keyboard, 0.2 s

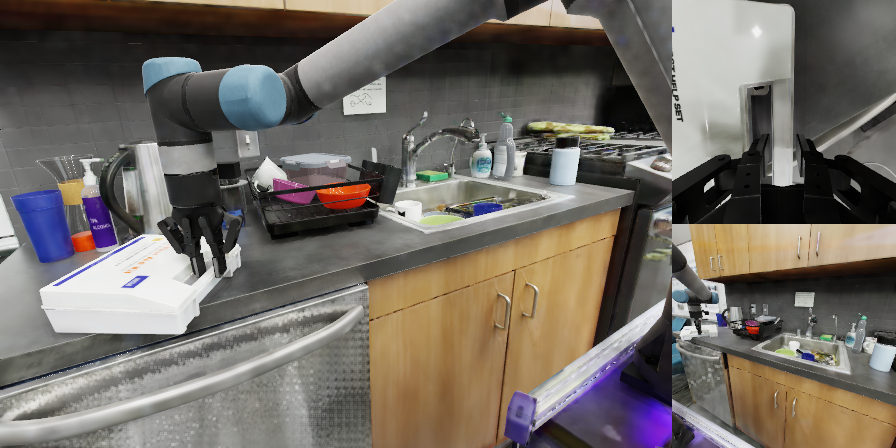R -219 228 511, 0 100 0, 99 0 -11, 25. Camera 280, -2 31 95, 100 6 0

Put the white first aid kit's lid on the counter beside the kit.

> x25
